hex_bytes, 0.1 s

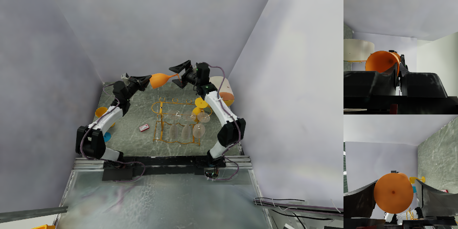R 33 569 625, -70 17 69, 23 97 -1, 87. L -109 565 596, 57 -16 80, -26 -97 -1, 5. Camera 961, 3 85 52, 100 -4 0

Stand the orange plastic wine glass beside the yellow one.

8087FC7F48008008000008087FE7EC80E7FC7F4FFF
